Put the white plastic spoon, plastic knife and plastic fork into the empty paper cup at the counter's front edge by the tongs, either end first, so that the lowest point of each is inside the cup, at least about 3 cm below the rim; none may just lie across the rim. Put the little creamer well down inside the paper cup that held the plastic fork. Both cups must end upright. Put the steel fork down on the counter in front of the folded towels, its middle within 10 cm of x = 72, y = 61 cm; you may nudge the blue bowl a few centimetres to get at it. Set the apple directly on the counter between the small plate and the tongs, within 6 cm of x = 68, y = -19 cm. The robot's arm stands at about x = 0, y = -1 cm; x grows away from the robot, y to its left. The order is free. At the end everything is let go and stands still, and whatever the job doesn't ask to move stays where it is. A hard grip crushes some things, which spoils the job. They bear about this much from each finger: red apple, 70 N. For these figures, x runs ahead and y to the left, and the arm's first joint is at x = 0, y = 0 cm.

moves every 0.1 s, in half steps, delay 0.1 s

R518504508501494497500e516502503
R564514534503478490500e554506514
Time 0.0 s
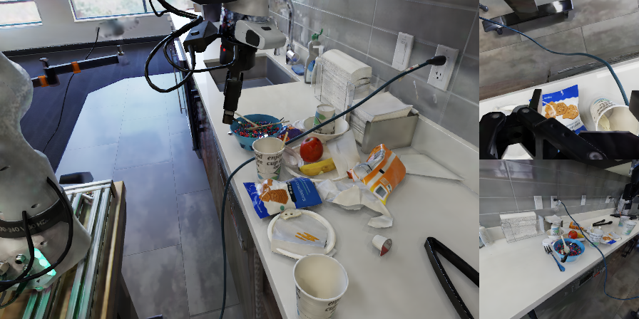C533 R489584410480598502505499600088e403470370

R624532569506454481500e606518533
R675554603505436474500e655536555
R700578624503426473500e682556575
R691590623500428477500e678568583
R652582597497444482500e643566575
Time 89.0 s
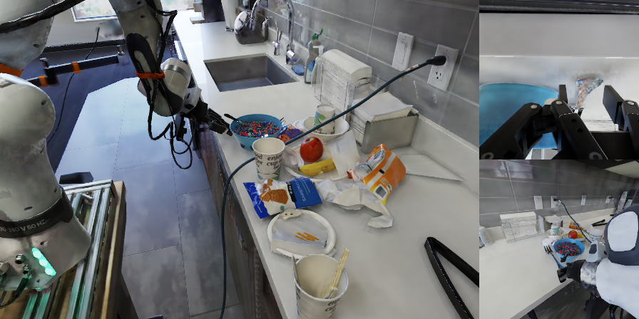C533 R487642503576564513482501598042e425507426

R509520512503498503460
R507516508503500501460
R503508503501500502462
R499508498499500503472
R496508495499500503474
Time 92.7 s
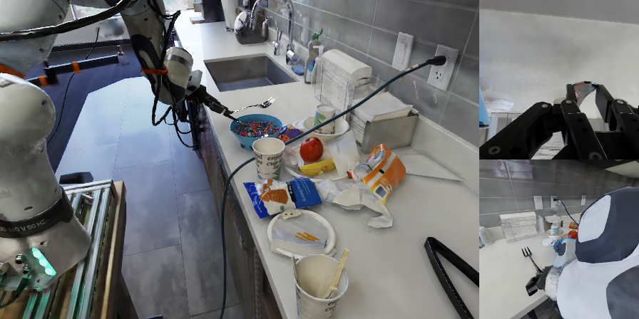C533 R484635529573564525468500595027e425513430

R500496494
R498498494
R498500494
R498500494
R498500494
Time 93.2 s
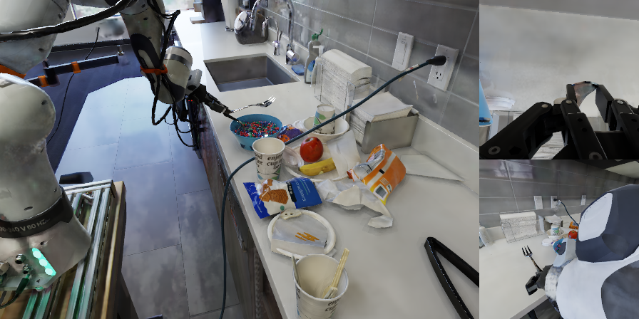C533 R484635529573564524468500595027e425512430

hold
hold
hold
hold
hold
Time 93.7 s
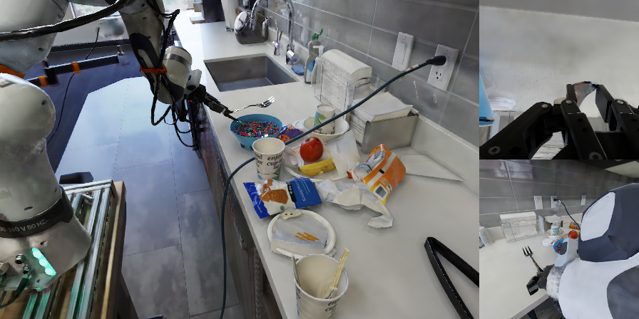C533 R484634529573564524468501595027e425512430

hold
R514502514
R529502527
R554504546
R573510563
R574520566
R581532568
R585538567
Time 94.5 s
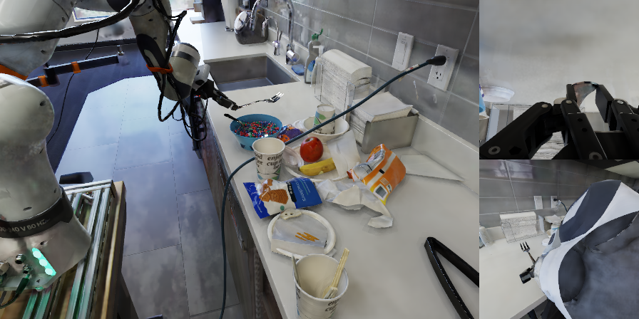C533 R494632533574563522470502596027e428517431

R585538567502496506490
R590540563504496505490
R595542559504496505490
R569540549503496503490
R555546544505496502490
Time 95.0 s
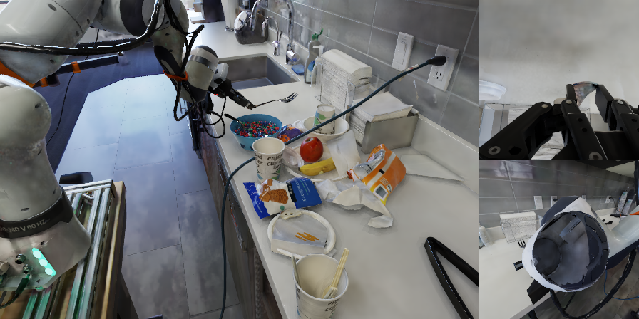C533 R510635539574564520472503596027e434528432

R541550540505494502490
R529548538505494502490
R523546534505494502490
R518540532505494502490
R515534529503494503490
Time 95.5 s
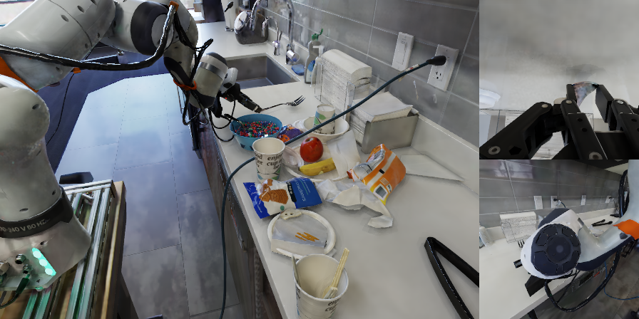C533 R515640541574564520472502596027e437536433

R510526526503494503490
R507522525503494503490
R507518523504494500490
R504518522504494500490
R503518520504494500514
